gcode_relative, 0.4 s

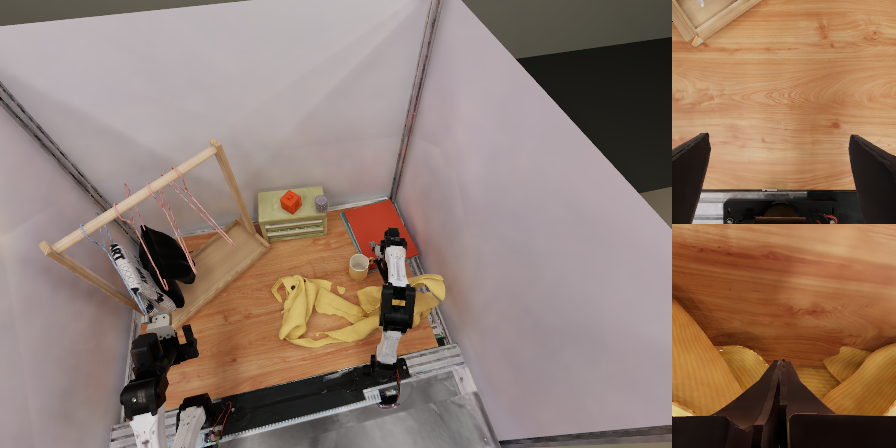R 287 -413 99, 2 2 -100, 12 -99 -2, 0. L 173 304 281, 76 0 -65, 1 -100 0, 87. Camera -198 -96 1334, 54 -12 -83, -22 -98 0

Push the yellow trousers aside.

T1 G91 G1 X-36.9 Y-7.7 Z-0.9 A-0.2 B1.0 C-3.4 S0.0
